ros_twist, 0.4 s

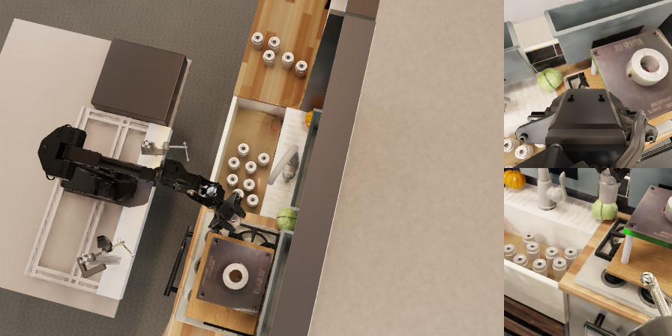R 334 -30 197, 57 -25 -79, -37 -93 2, 29. Camera 399 -114 1241, -5 20 -98, 97 24 0

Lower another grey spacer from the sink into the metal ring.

twist: {linear: {x: 0.057, y: -0.200, z: 0.060}, angular: {x: 0.01, y: -0.05, z: 0.04}}
gripper: {position: 0.000}
